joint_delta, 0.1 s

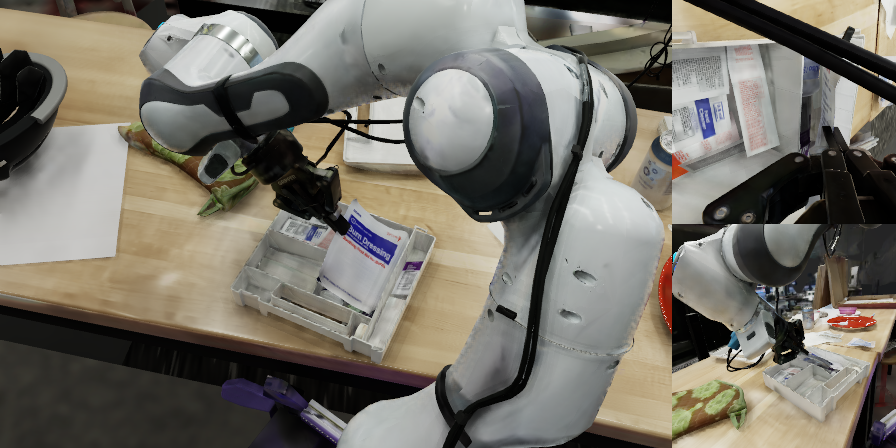R joints 9 33 64 -112 -42 75 -100, 269 331 84, 11 -72 -68, 14 -67 73, 1. Camera -210 -2 867, 49 35 -80, 58 -82 0

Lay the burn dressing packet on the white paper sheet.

R515489506540499437491499
